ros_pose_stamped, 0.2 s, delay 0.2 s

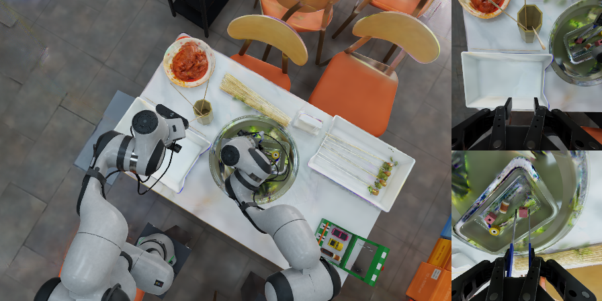R 614 160 104, 41 -12 -90, 27 96 0, 41. L 400 431 279, -1 0 -100, 0 -100 0, 45. Camera 352 144 1475, 12 8 -99, 52 -85 0
right_pose: {position: {x: 0.6138, y: 0.1602, z: 0.1040}, orientation: {x: 0.134, y: 0.966, z: -0.033, w: 0.219}}
right_gripper: {position: 0.0405}
left_pose: {position: {x: 0.4003, y: 0.4313, z: 0.2786}, orientation: {x: -1.000, y: -0.001, z: 0.004, w: 0.002}}
left_gripper: {position: 0.0454}

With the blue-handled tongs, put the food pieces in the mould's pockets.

right_pose: {position: {x: 0.6142, y: 0.1594, z: 0.1040}, orientation: {x: 0.147, y: 0.962, z: -0.034, w: 0.227}}
right_gripper: {position: 0.0400}
left_pose: {position: {x: 0.4003, y: 0.4313, z: 0.2787}, orientation: {x: -1.000, y: -0.001, z: 0.004, w: 0.002}}
